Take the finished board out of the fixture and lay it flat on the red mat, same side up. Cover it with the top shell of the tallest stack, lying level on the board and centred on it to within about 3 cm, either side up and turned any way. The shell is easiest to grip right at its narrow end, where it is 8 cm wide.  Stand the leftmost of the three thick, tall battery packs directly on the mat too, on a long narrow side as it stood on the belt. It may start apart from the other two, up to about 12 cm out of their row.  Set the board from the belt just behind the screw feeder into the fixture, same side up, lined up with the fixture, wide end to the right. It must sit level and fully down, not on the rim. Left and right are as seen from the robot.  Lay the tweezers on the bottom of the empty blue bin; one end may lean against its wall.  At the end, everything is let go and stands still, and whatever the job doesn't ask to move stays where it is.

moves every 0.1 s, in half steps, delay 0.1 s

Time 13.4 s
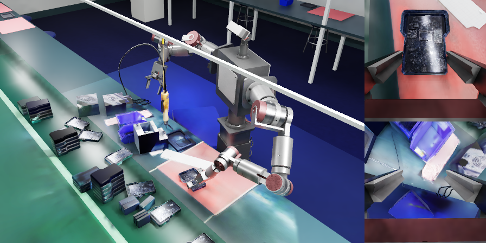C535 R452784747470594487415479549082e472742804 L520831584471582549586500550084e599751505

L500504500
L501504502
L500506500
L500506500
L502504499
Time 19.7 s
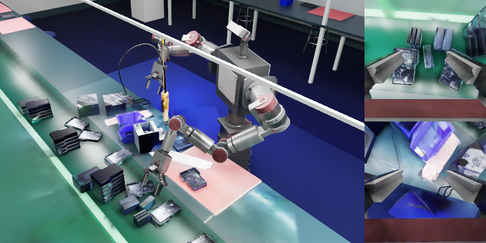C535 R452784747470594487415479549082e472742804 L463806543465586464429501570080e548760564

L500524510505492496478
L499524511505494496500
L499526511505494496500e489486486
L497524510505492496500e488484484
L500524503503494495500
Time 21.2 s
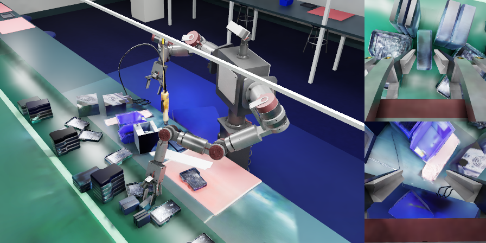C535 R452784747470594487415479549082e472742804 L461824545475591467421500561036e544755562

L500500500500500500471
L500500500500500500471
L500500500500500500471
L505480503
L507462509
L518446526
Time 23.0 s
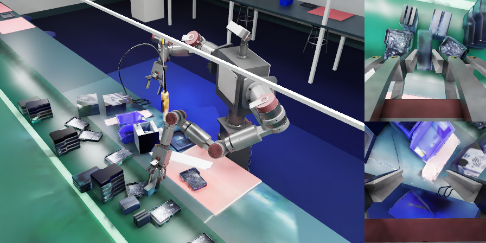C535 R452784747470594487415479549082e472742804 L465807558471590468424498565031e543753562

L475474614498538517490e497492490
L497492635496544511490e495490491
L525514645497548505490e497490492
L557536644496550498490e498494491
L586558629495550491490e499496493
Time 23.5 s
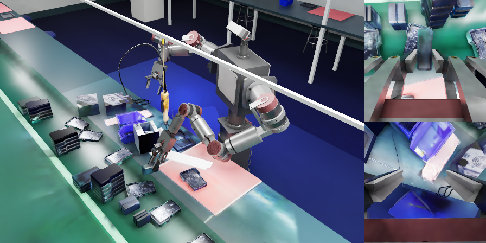C535 R452784747470594487415479549082e472742804 L465805592452586482453493588031e542751560

L604570607495544487490e501498494
L606572577495536484490e499498496
L591560548495528484490e499498496
L559538523497516490490e500500497
L523514507498506497490e502500499
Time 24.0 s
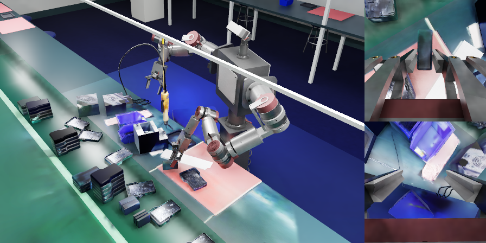C535 R452784747470594487415479549082e472742804 L488821613459591493484500599031e542751559

L504504499
L500500500
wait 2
L500502500
L500504500
hold
L500504500
L500506500
L500504500
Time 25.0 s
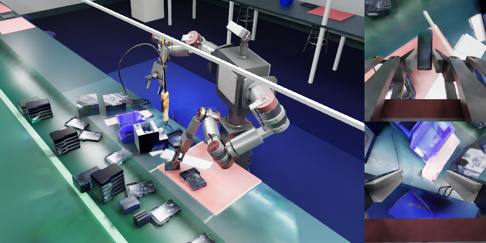C535 R452784747470594487415479549082e472742804 L490822614460591493486501599031e542751559

L500504500
L500504500
L501504502
L500506500
L500506500
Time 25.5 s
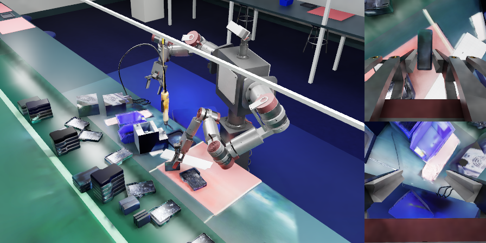C535 R452784747470594487415479549082e472742804 L490823614460591494486501599031e542751559

L500500500
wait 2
L502498499
L503496500
hold
L500500500500500500520
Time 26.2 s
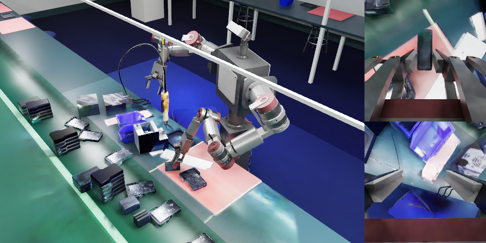C535 R452784747470594487415479549082e472742804 L490823614460591494486501599031e543751559

L500500500500500500520
L500500500500500500518
L500500500500500500505
hold
hold
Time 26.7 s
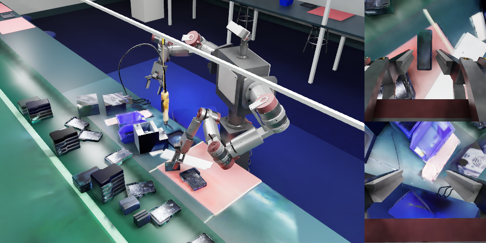C535 R452784747470594487415479549082e472742804 L490823614460591493486501599049e542751559

hold
L506478501500500500521
L508456501500500500521
L508442504500500500526
L510438503500500500515
L505462503501502502509
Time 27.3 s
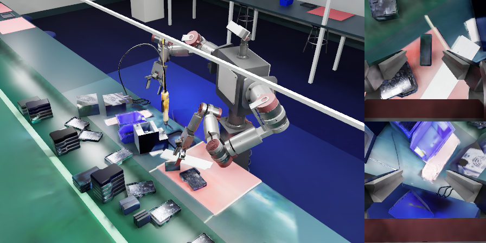C535 R452784747470594487415479549082e472742804 L492814613460591493485501599077e541749559

L500488503
hold
hold
hold
L492502496497500500500e495494504
L469506493494498502500e485478504
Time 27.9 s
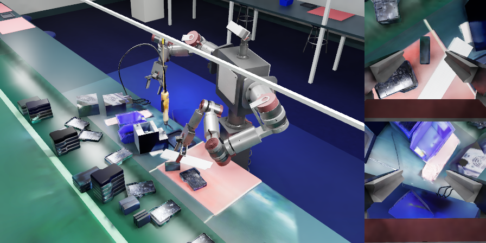C535 R452784747470594487415479549082e472742804 L492811614459591494486501599082e539746560

L438508485492498506500e474458503
L405504470489496509500e467438500
L374494449488490514500e463422501
L346472433489486519500e464412503
L326446415491482525500e468406505
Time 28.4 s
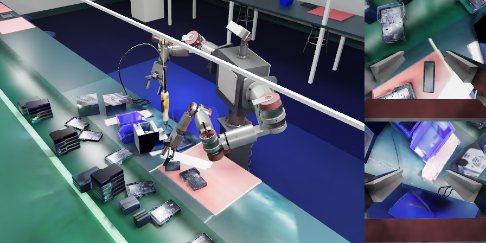C535 R452784747470594487415479549082e472742804 L471813607454587484481508598082e533734561

L316414405495480529500e475406504
L322390403498482532500e481412502
L344378411500484533500e488424501
L379388427501486527500e494442502
L427424456502492519500e497464502
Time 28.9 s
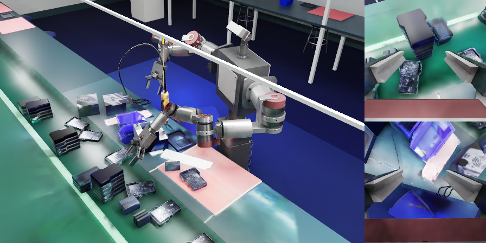C535 R452784747470594487415479549082e472742804 L429791584437573473464503593082e527714562

L472468484501498507500e499484498
L493492495
hold
hold
hold
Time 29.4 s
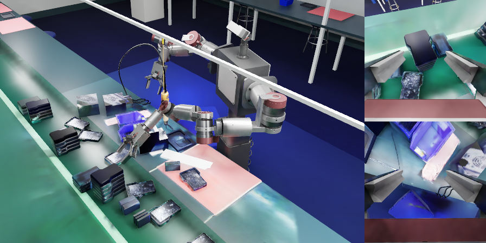C535 R452784747470594487415479549082e472742804 L422784579434570472462501592082e527710561

hold
L492504506500506503460
L483508514499512506460
L480512513498514504460
L480514513500514503460
L478512514500512503462
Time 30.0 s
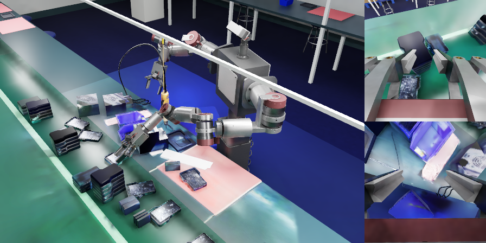C535 R452784747470594487415479549082e472742804 L419785583430568478470500595032e527711560

L479512512498512504476
L478512514499514506495
L480512513501514504500
L481512512500514503500
L480512513498514504500
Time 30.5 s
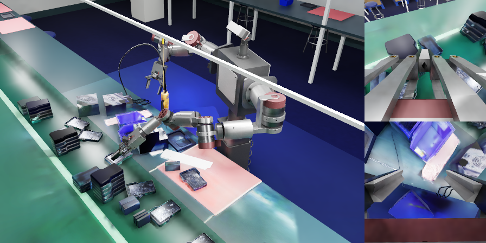C535 R452784747470594487415479549082e472742804 L413788587425565487482500598000e528715559

L479514512498514504500
L480514513500514503500
L483516511500510503500
L486520508500508503500
L492526506500506503500
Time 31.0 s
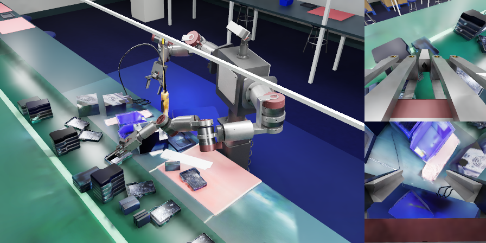C535 R452784747470594487415479549082e472742804 L408791589422562494493500600000e528718558

L498530504
L506526498
L512520496
L519510492
L523502487
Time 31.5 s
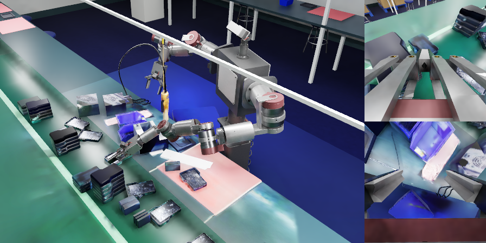C535 R452784747470594487415479549082e472742804 L409797590421561497496500600000e529722558

L522498483
L524498481
L524498481
L524498481
L514486486
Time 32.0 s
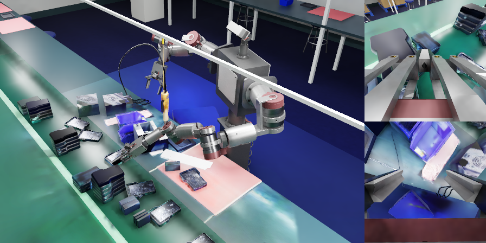C535 R452784747470594487415479549082e472742804 L415797587421561497496501600000e530721549

L505474491
L503464490503496500540
L503460488503492500540
L504474482506484501540
L506490478508480504540
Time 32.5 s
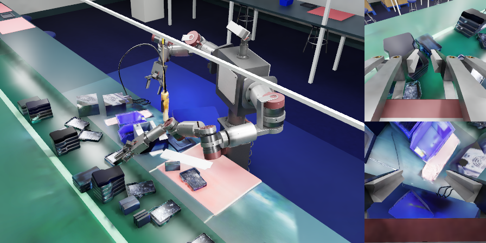C535 R452784747470594487415479549082e472742804 L417790584421561494491499600034e531718545

L506500485504488502540
L506502488504490499529
L505500483507486502513
L505500483507486502500
L506502485504488502500
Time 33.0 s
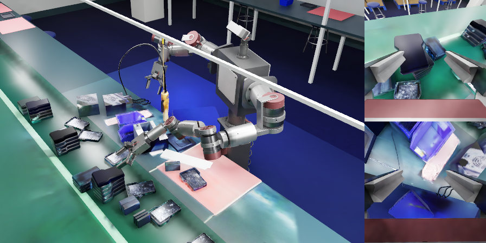C535 R452784747470594487415479549082e472742804 L418789579421560487478493597082e531718545

L504500486504488502500
L504500489506490501500
L504500489506490501500
L502500493503494500500
L503502495500494500500
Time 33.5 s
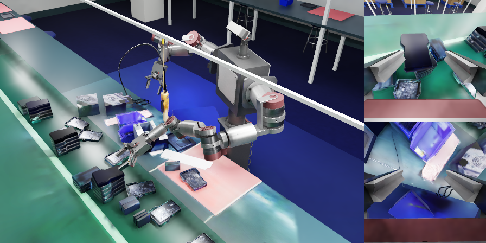C535 R452784747470594487415479549082e472742804 L419789576422560482469488594082e531719546

L504500492503492500500
L502500493503494500500
L502500493503494500500
L502502493503494500500
L503502495503494500500
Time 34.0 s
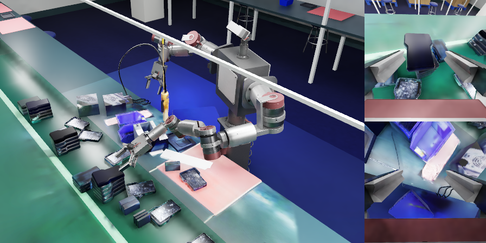C535 R452784747470594487415479549082e472742804 L420789574423560479464486592082e530720547

L503500495
hold
L500500497501496502500
L501500494
L502502496503496500500
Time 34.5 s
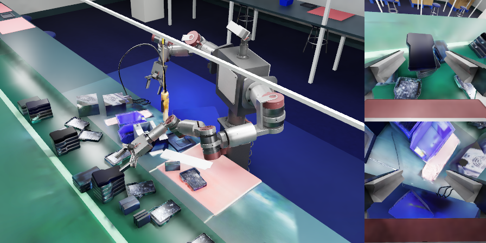C535 R452784747470594487415479549082e472742804 L420789573424560477460485591082e530720547

L502500496
L502500496503496500500
L501500494
L502502496500496500500
L502500496501494502500
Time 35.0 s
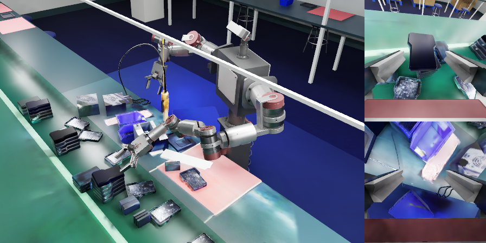C535 R452784747470594487415479549082e472742804 L421789572424560475458483589082e531720547

L502500496
L502502496502496499500
hold
hold
hold
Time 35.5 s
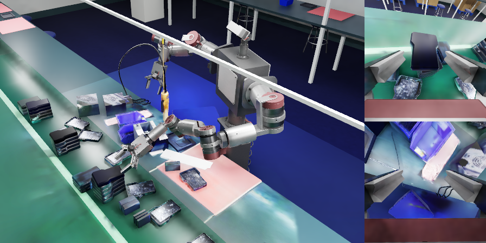C535 R452784747470594487415479549082e472742804 L421789571425561473454482587082e530721549

hold
L499506498500496503500
L496514498497490505500
L497514500497494502500
L498514504498494504500
L497516500498490504500
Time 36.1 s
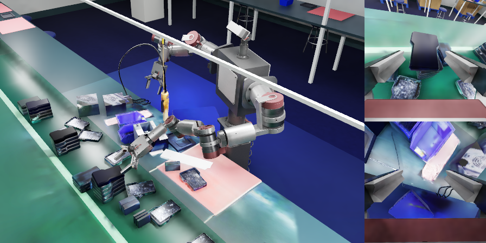C535 R452784747470594487415479549082e472742804 L420791570425558469451482585082e530723553

L498514504497494502500
L499514506
L500516503
L500514500
L500510503
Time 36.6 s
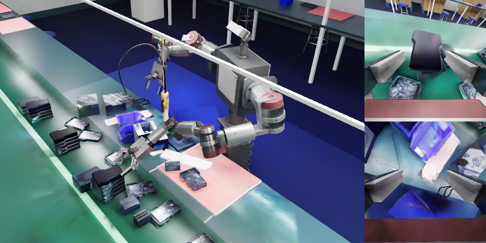C535 R452784747470594487415479549082e472742804 L420794570425556465448482583082e530726557

L498510504
L496508508
L496504511
L496502508
L498502507
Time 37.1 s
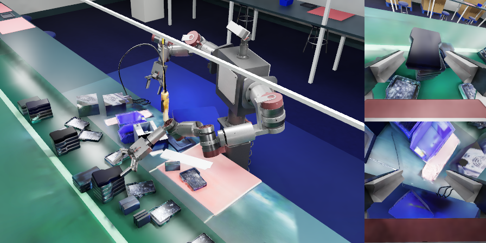C535 R452784747470594487415479549082e472742804 L419796571425556465448482583082e530727560

L498502507498500497500
L499506506493500495500
L498506504492500496500
L499506506492500496500
L501506504493500495500
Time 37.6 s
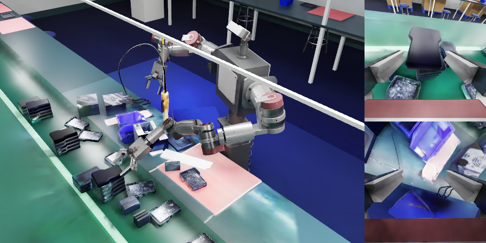C535 R452784747470594487415479549082e472742804 L418797572427556462447487584082e530727565

L501506504
L500504503498500497500
L500506500496500498500
L501506502496500498500
L501506502495500497500
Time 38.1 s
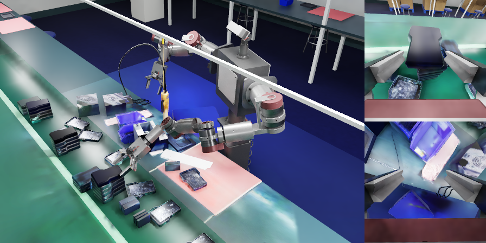C535 R452784747470594487415479549082e472742804 L418798572428557460447492584082e530728569

L500504503
L500504503
L499504498499500498500
L498504497
L498504501499500498500
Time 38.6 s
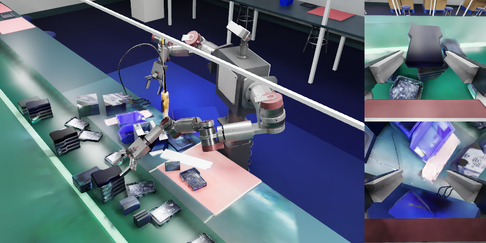C535 R452784747470594487415479549082e472742804 L418799572429557458447495584082e531729573

L497502500
hold
L499500498
hold
hold
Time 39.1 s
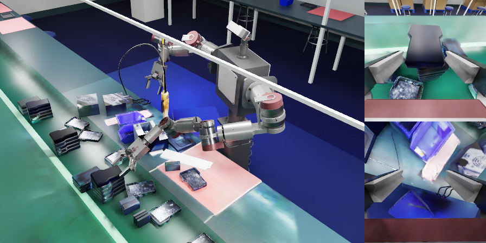C535 R452784747470594487415479549082e472742804 L418799571429557458447496584083e531729574

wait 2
L500504500
L500506500
L500504500500500500460
L500502500500500500460
L500502500500500500460
L501502502500500500460
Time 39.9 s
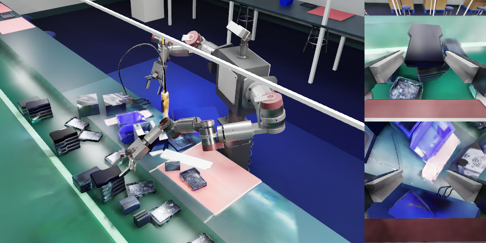C535 R452784747470594487415479549082e472742804 L417799571429557458447496584082e531729574

L501502502500500500460
L509478498500504500490
L518454496500508500490
L538440483500522500490
L557440478498532501490
